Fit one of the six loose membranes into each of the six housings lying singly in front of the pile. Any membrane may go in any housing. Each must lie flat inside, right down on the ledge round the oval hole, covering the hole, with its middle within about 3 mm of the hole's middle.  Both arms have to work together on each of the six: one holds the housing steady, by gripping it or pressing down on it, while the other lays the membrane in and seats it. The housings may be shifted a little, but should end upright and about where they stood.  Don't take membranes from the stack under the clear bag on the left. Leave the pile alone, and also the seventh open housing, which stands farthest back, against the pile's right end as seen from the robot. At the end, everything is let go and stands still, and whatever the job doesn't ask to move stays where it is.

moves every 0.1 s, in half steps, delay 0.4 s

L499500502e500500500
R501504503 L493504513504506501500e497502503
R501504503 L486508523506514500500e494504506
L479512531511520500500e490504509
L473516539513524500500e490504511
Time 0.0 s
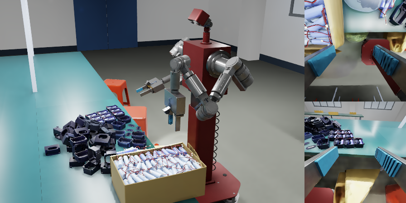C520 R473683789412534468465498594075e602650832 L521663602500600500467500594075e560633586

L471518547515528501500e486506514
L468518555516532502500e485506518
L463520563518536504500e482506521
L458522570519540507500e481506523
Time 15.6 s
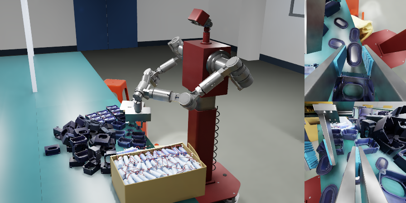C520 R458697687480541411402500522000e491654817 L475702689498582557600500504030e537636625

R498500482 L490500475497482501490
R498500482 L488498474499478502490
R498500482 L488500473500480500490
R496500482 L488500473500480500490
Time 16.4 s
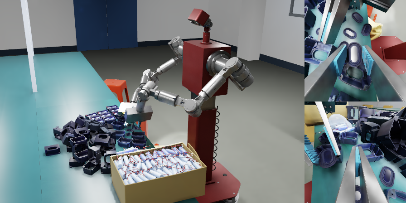C520 R457697679480541411402500522000e490653808 L470698679482582554595500532030e543641614

R497498484 L488500473500480500490
R497498484 L488498473500480500490
R498500482 L488498473499478502490
R498500482 L488500473499480502490
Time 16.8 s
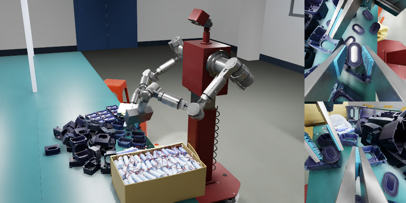C520 R456697675480541411402500522000e489653804 L468698674474582550589500546030e547645611

R498500482 L488500473500480500490
R498498482 L488498473500478500490
R498498482 L490500475498480499490
R498500482 L488500474498480499490
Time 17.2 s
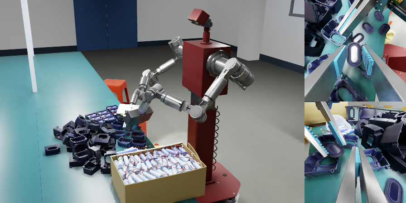C520 R455697672480541411402500522000e489652801 L466697668466582546580500560030e549647609

R498500482 L488498473500480500490
R498498482 L490498473499480502490
R498498482 L490500473499480502490
R497498484 L490500475500482500490
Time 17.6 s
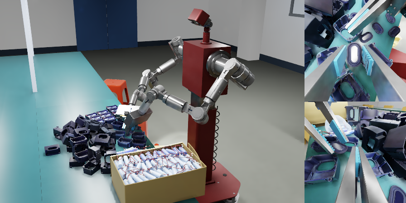C520 R454697668480541411402500522000e489651797 L463697663459582540570500572030e551649608

R496500486 L490500475500484500490
R498500489 L492498480500488500490
R500498487 L493498483500486500490
R498500487 L491498484500484500490
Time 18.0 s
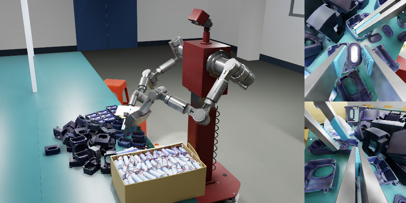C520 R454697665480541411402500522000e489650793 L461697657453582533558500581029e553651607

R498500487 L493500485500486500490
R498498489 L494498487500488500490
R498498493 L495500490498494499490
R499500491 L496502492500496500490
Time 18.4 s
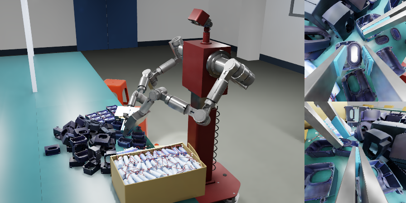C520 R453697662480541411402500522000e489648790 L459696653450582528548500587030e554651607

R500500489 L496506492500494500490
R500500489 L496506492
R499500491 L498506495500496500490
R499500491 L498506495500494500490
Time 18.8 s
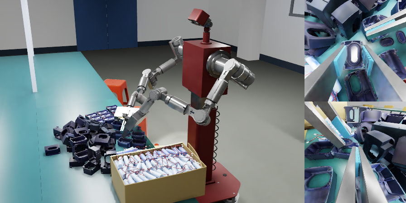C520 R453697661480541411402500522000e489647787 L458696651448582524542500591030e554652608

R500498494 L498504495
R500500494 L499504497
R498502493 L500506500
R500502494 L500506500
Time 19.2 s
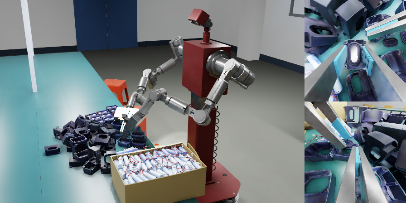C520 R452697658480541411402500522000e490647784 L457697649447582522539500592030e554653609

R499502496 L500504500
R499502496 L500504500
R501502496 L500506500
R499500496 L501506498
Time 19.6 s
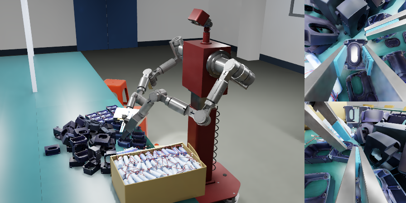C520 R452697657480541411402500522000e490646783 L457698649447582521538500593030e554653609

hold
R501502498
R503504499
R503504499 L500502500
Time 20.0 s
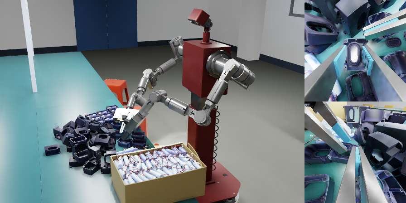C520 R452698656480541411402500522000e491646781 L457699649447582521537500593030e554654609

R501504498
R501504498
R503506499
R502504501
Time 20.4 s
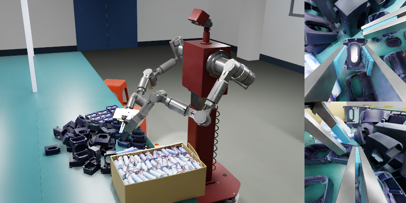C520 R451698656480541411402500522000e491646780 L457700649447582521537500593030e555654609

hold
hold
hold
hold
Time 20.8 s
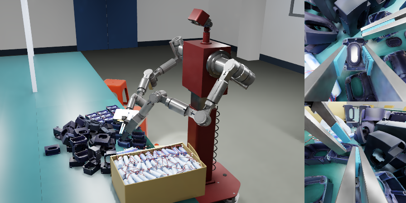C520 R452699656480541411402500522000e492646780 L457700649447582521537500593030e555654609

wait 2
R496504501500498500500 L496500501
R491506501 L489498500500498500490
R496506501 L495502502
R502506501 L501508503
R502508501 L502510501
R502508501 L501510503
R502506501 L501508503
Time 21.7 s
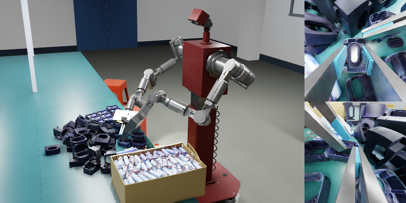C520 R451700656481541411402500521000e492646779 L456700649447582521537500593030e554654610

L500508500
R503502499 L500508500
R503504499 L500508500
L500506500
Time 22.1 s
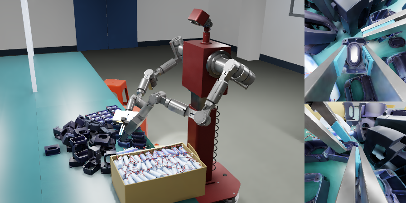C520 R451701656481540411402500521000e492646778 L456702649447582521537500593030e555654610

R500502500 L500504500
R500502500 L502504501
R502504501 L500504500
L500506500
